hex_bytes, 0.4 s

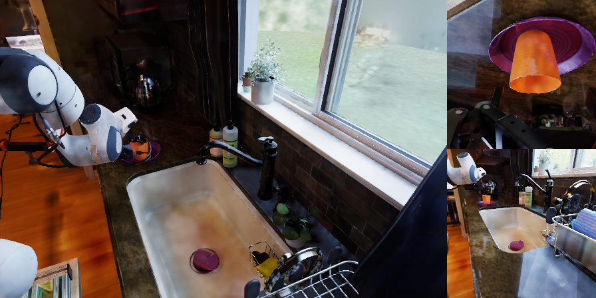R -376 604 1006, 6 71 70, -100 0 8, 89. Camera 726, 0 54 84, 100 0 0

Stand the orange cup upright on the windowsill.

84F7F3A7C800800800000
